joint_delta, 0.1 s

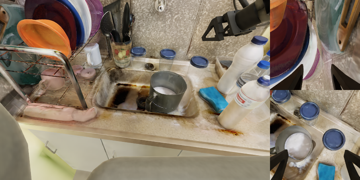R joints -118 57 -107 -89 107 32 -12, 524 -225 265, 61 29 -74, 42 -91 -1, 89. L joints -71 74 -31 -84 -106 -67 9, 551 451 367, 70 7 -71, 1 99 10, 43. Torso joints 602. Base. Camera 65 60 462, 70 -2 -72, -1 -100 1

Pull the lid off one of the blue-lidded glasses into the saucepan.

L417489488502702421275541 B500500500
